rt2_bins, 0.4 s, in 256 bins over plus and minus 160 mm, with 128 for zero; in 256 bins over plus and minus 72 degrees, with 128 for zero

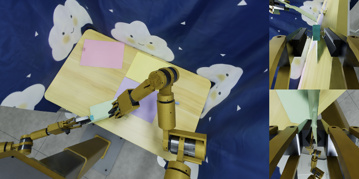R 325 -112 163, -45 37 -82, -74 -67 10, 9. L 233 28 32, 68 -74 1, -22 -22 -95, 33. Camera 333 -240 893, 22 10 -97, 43 -90 1

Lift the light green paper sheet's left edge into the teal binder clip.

0 128 128 128 128 128 128 245 127 131 129 128 128 128 147
